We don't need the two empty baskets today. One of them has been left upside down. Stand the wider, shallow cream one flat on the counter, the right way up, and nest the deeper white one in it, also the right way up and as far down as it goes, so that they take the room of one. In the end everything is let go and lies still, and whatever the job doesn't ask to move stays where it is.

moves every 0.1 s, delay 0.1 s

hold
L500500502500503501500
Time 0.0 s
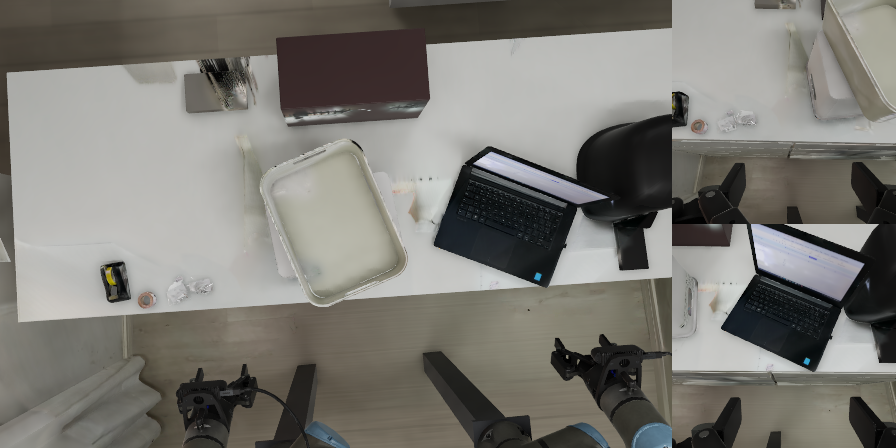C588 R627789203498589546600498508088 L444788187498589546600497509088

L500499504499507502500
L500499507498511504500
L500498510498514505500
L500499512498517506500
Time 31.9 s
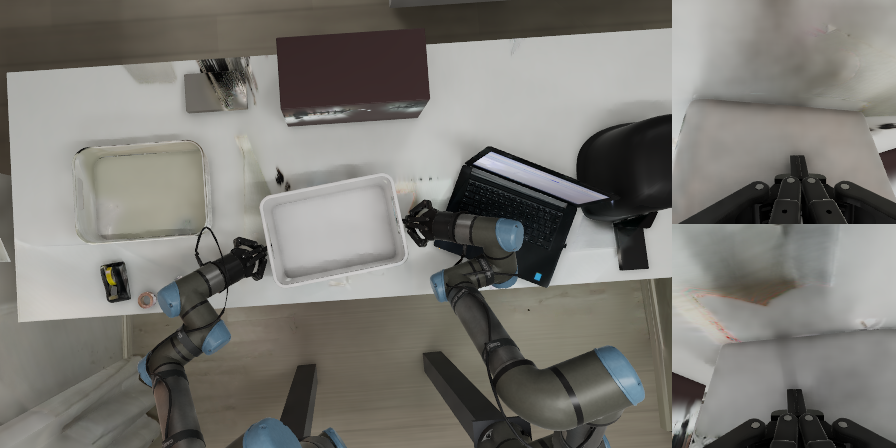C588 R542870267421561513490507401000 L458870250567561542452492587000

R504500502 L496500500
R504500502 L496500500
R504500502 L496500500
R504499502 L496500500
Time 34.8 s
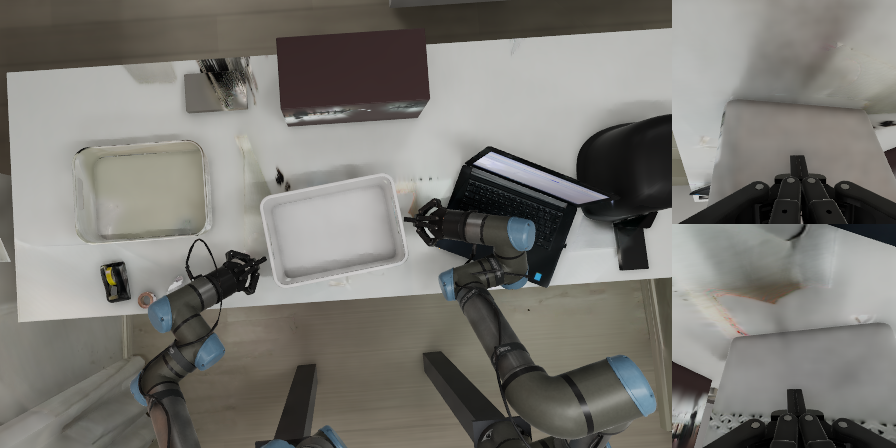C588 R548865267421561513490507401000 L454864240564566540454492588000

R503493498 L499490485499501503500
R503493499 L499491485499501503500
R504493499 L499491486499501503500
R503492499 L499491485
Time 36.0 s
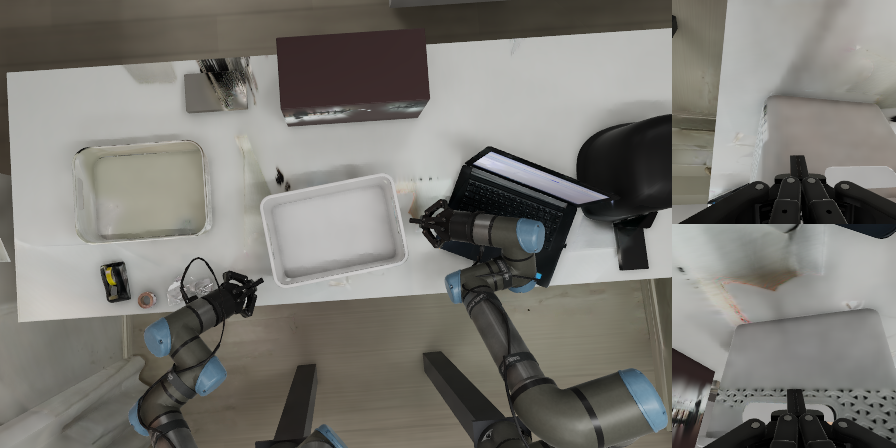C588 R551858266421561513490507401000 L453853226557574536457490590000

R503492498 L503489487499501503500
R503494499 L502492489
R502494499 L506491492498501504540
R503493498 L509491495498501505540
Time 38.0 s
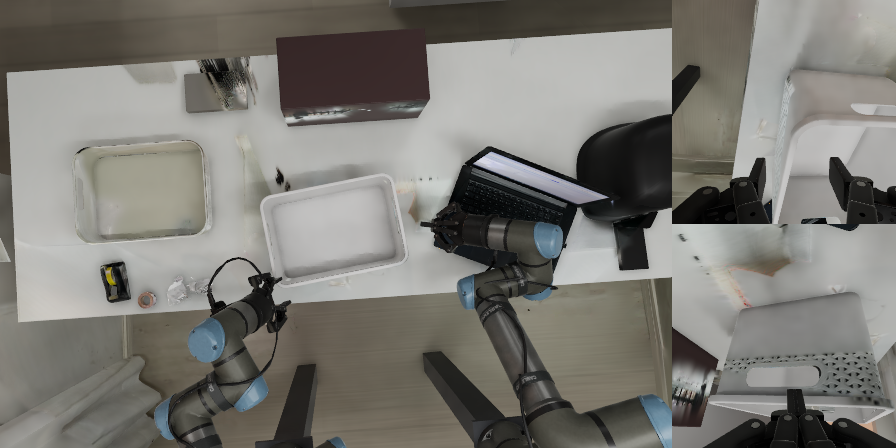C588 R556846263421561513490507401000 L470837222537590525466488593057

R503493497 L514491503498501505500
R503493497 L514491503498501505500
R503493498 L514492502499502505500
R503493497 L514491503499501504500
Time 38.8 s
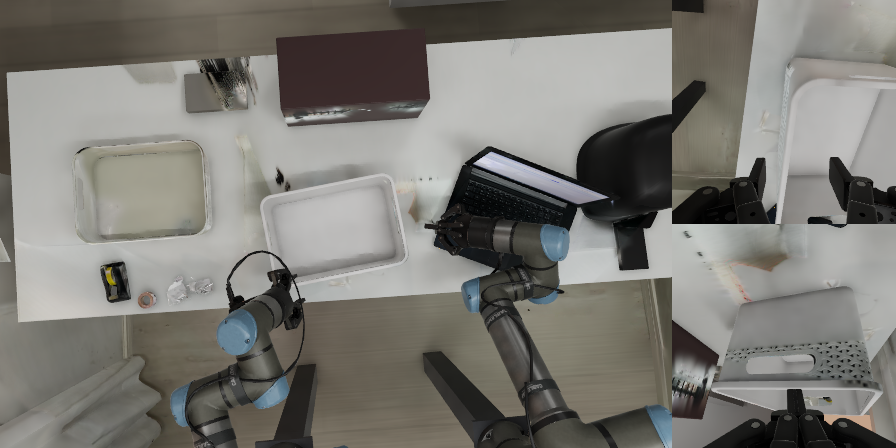C588 R558841262421561513490507401000 L480830225527594520470489595057

R503493497 L513491503498501504500
R503493497 L514491503498502504500
R503493497 L514492503498502504500
R503493497 L514492503499501505500
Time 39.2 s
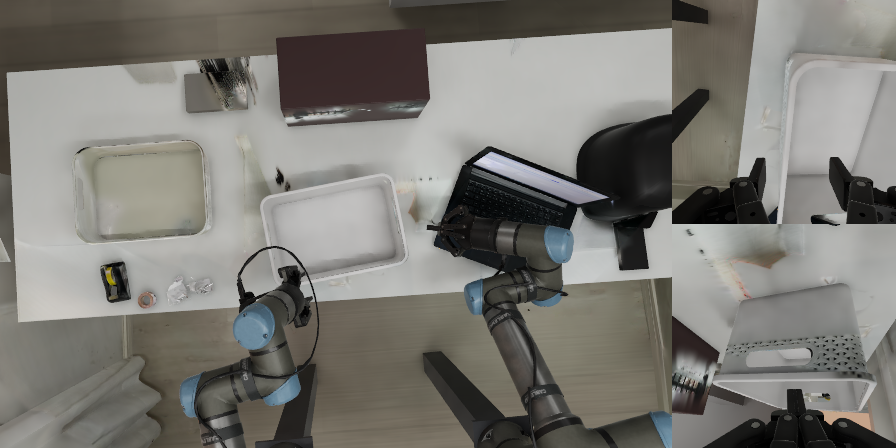C588 R559838261421561513490507401000 L485827226522596517472489595057

R503494497 L511493502499501504500
R502494497 L511493502499501504500
R502494497 L512492502498501504500
R503493497 L515491503498501504500
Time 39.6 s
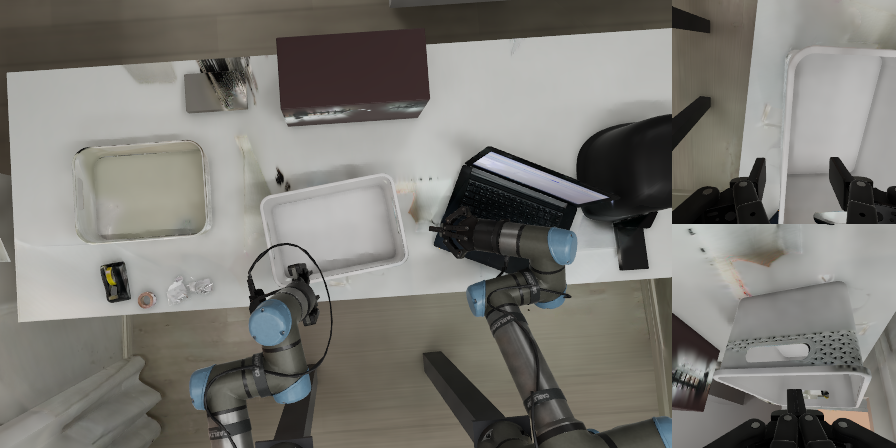C588 R559836260421561513490507401000 L488825227518597516473489596057

R503493497 L514491503498501504500
R503494497 L514491503498501504500
R503494497 L514491502498501505500
R503494497 L514492502499501505500
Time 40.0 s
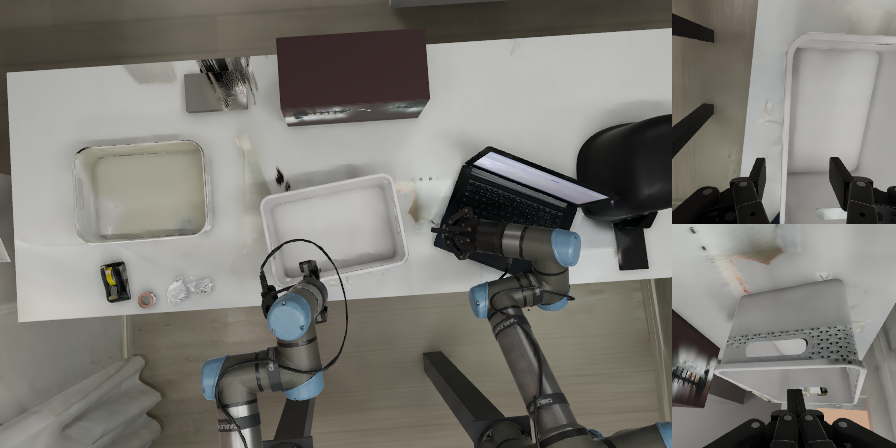C588 R561834259421561513490507401000 L494821228512598513475490596057

R503494497 L512493502499501504500
R502495497 L510494502499501503500
R502495498 L509494502498501503500
R502495498 L509494501499501503500
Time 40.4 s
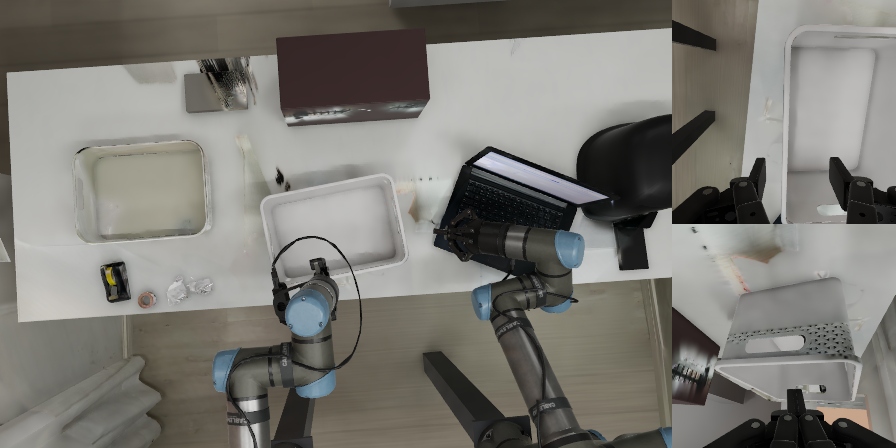C588 R561832259421561513490507401000 L498819229508599512477490597057

R502496498 L509494501499501503500
R501496498 L508495501
R501496498 L507496501499501502500
R501497498 L506496501
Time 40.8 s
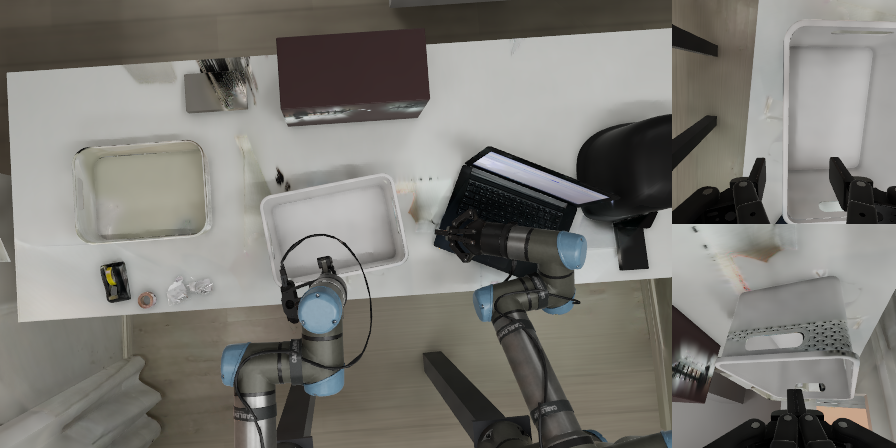C588 R562831258421561513490507401000 L500817229505599511478490597057

R502497499 L506496501499501502500
R501498499 L506497501
R501497499 L505498500499500502500
R500497499 L504498500
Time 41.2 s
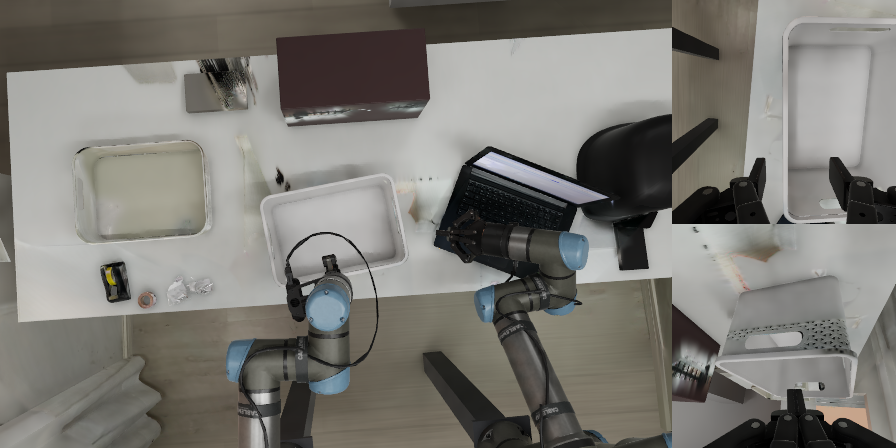C588 R562830258421561513490507401000 L502816230503599510479491597057

R501498499 L504497500499500502500
R501498499 L504498501
R501498499 L504498500
R500498499 L503499500500501501500
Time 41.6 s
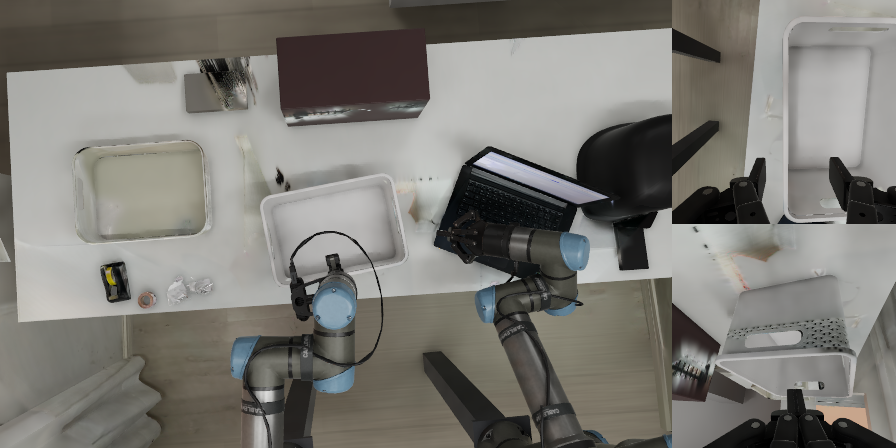C588 R563829258421561513490507401000 L504815230501600509479491597057

R500498499 L503498500
R500498499 L503498500
L502498500
R501499499 L503499500499500501500
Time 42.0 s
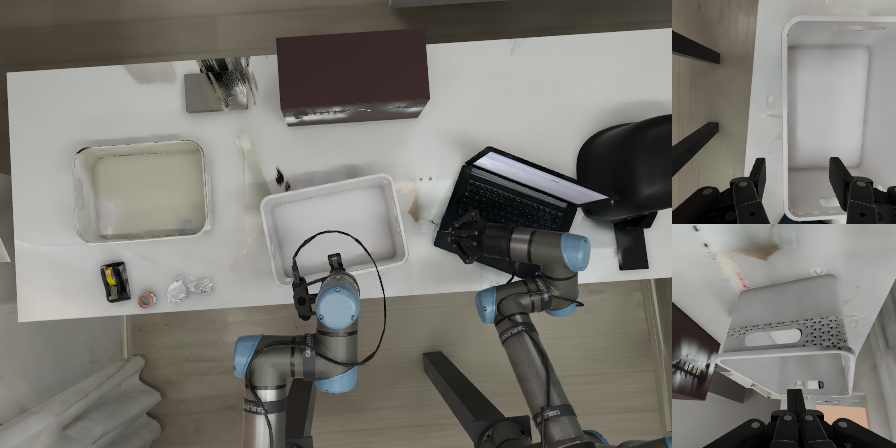C588 R563828257421561513490507401000 L504814230500600509480491597057

L503499500
R501499499 L503499500
R500499499 L502498500
R501499499 L503498500500501501500
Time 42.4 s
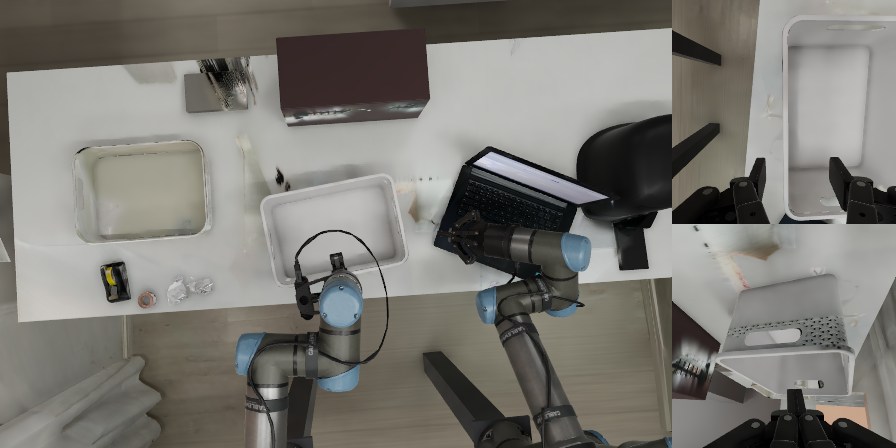C588 R563828257421561513490507401000 L505814231500600509480491598057

R501499500 L503498500
L502499499
hold
hold
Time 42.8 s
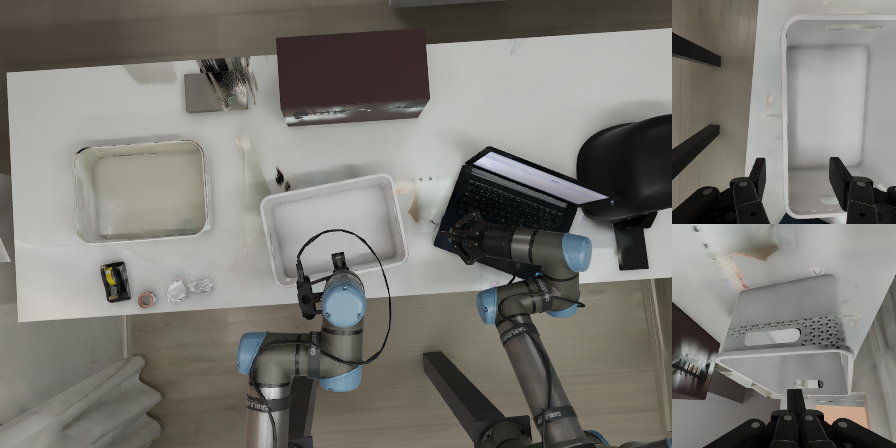C588 R563828257421561513490507401000 L506814231499600509480491598057

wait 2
L501506500
L501512500
L500517500
L500518500
L500518500
L500518500
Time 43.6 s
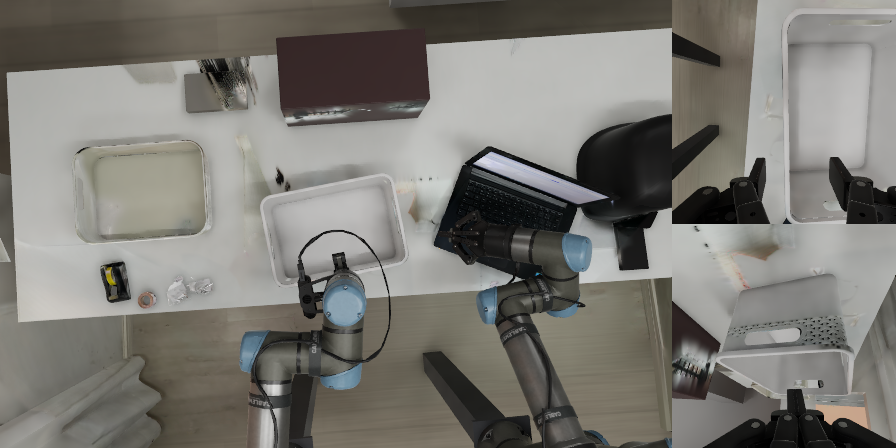C588 R563828257421561513490507401000 L506819231499600509480491598057

L500516500
L500516500
L500516500
L500518500
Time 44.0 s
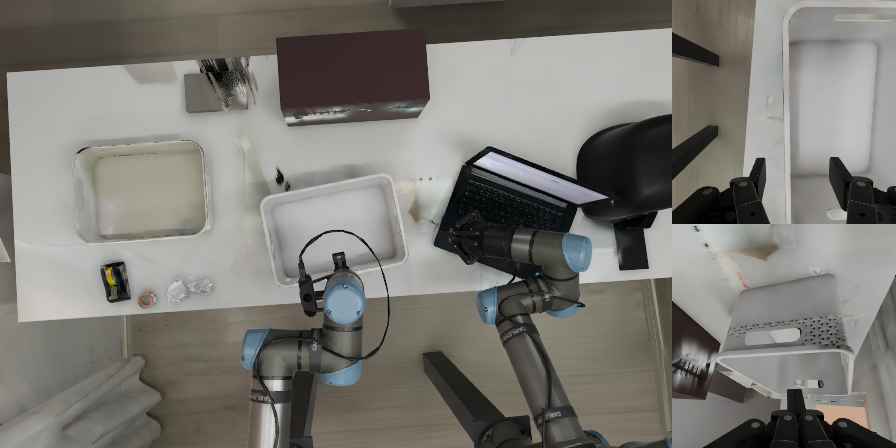C588 R563828257421561513490507401000 L506824231499600509480491598057

L500518500
L500518500
L499518500
L499516500
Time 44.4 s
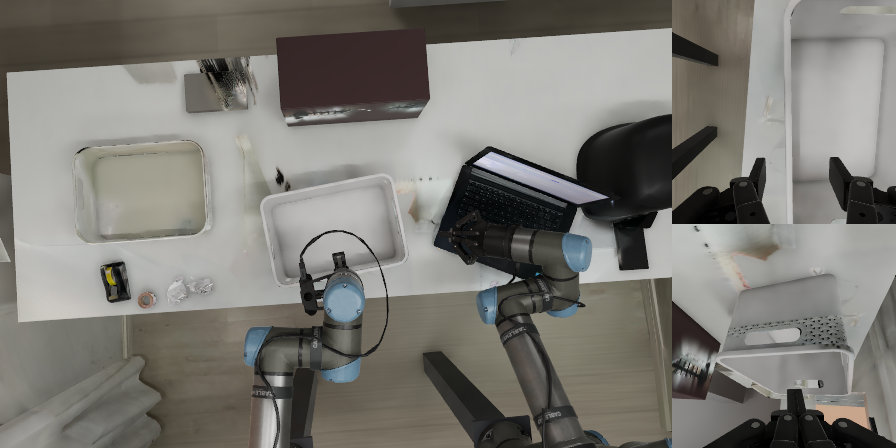C588 R563828257421561513490507401000 L506831231499600509480491598057

L500516500499500500474
L500516501499500500474
L500518501500500500476
L500518500500500500491
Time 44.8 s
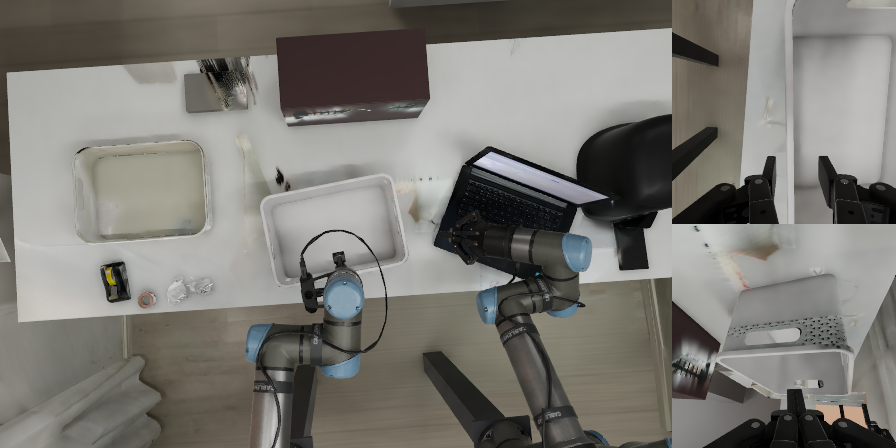C588 R563828257421561513490507401000 L506836231499600508480492598030

L500518500
L500518500
L499516500
L499516500
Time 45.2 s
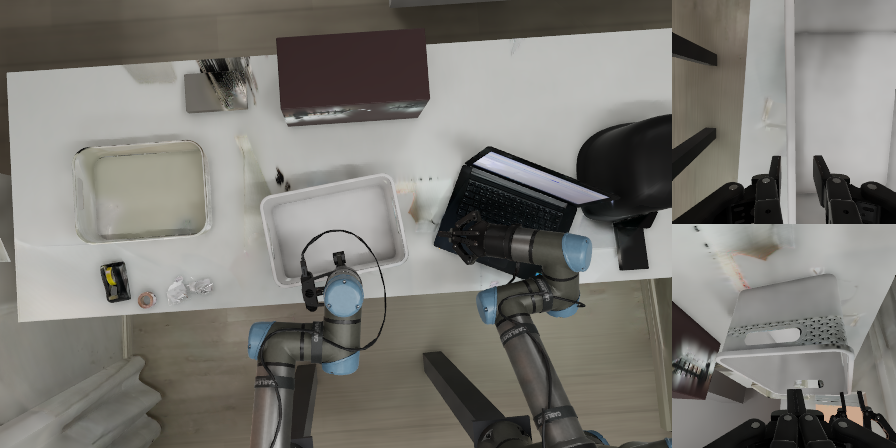C588 R563828257421561513490507401000 L506842231499600508480492598031

L499516501
L500518501
L499518501
L499518501
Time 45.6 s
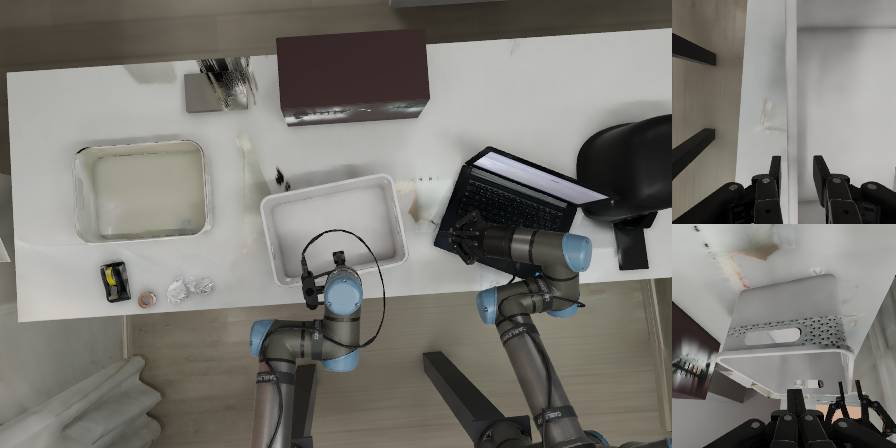C588 R563828257421561513490507401000 L506848232499600508481492598031

L499518501
L500516501
L500510501500500500470
L500504500500500500470
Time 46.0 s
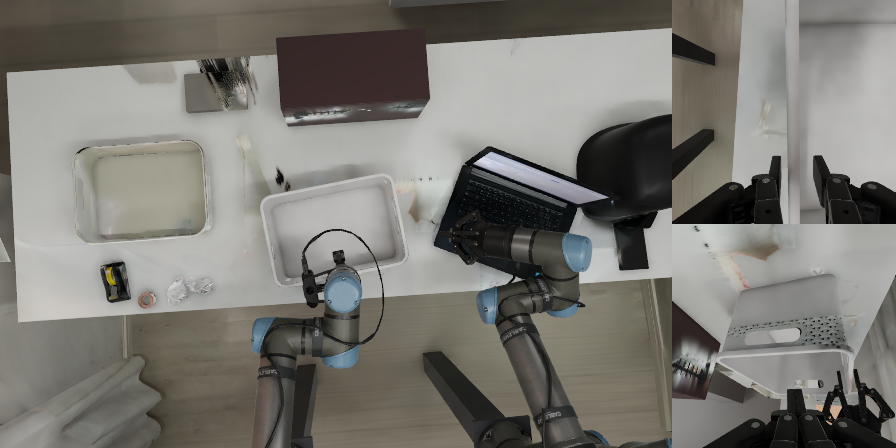C588 R563828257421561513490507401000 L506853232499600508481492598029

L499501500500500500471
L499501499500500500487
hold
hold
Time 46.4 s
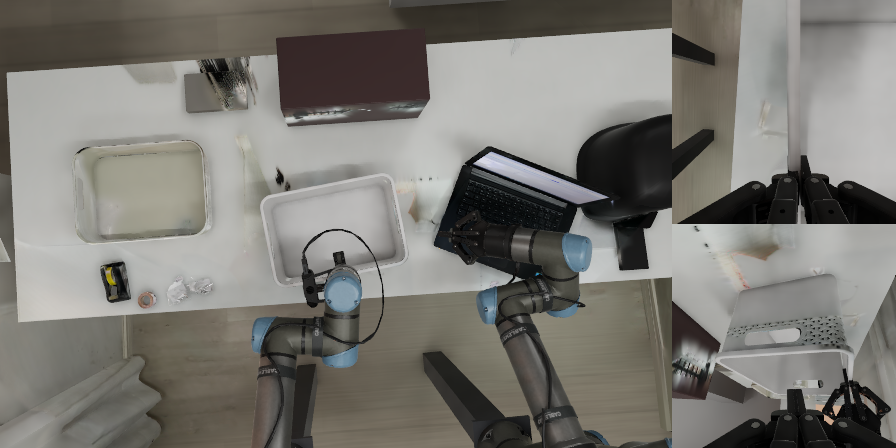C588 R563828257421561513490507401000 L506853232499600508481491598004

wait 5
L496477501
L493454501
L479439505
L468444506
L455451507
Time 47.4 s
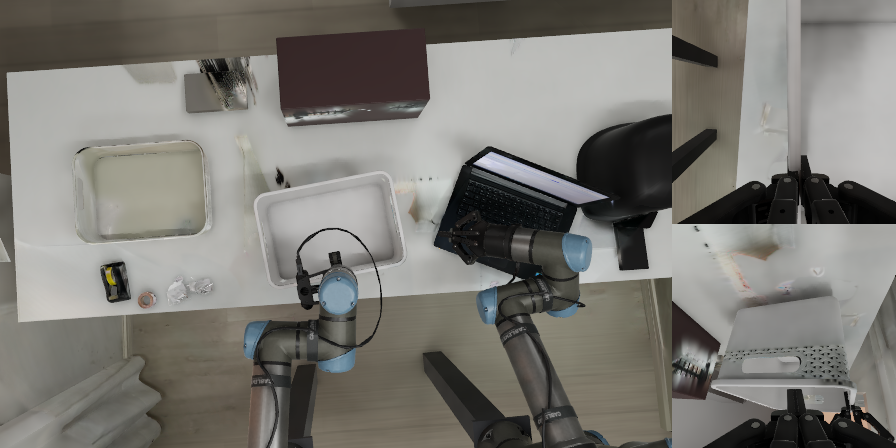C588 R563828257421561513490507401000 L501839232499600508481492598004

L453452508
L451454508
L452454508
L469470505
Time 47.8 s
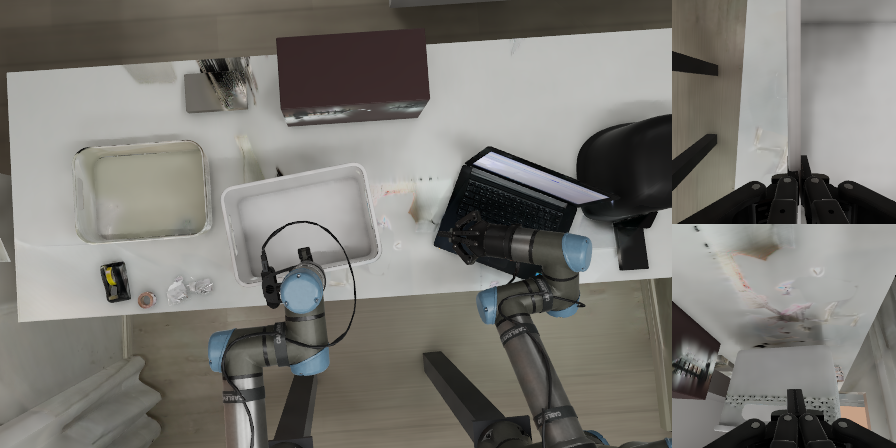C588 R563828257421561513490507401000 L482821235499600508481492598004

L486485503
L500498501
L501498501
L501498501
L500498501
L500498501
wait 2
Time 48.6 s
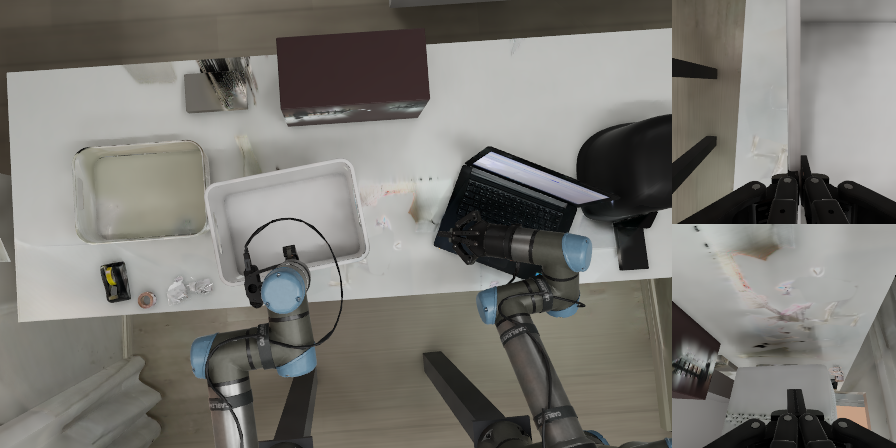C588 R563828257421561513490507401000 L479817236499600508481492598004

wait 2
L490499506
L463497522500501500496
L423497542499503500496
L383499555499504500496
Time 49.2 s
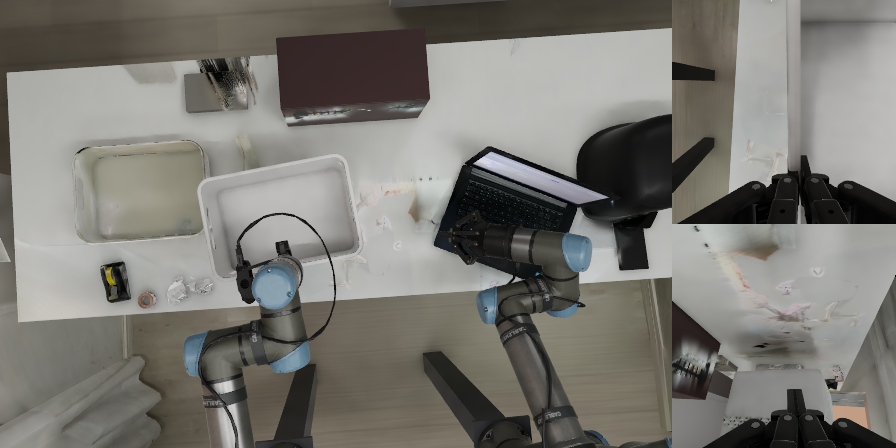C588 R563828257421561513490507401000 L467816243499600509482491598004

L351503554499505500496
L396504532499503500496
L387508521499504500496
L375512511499504500496
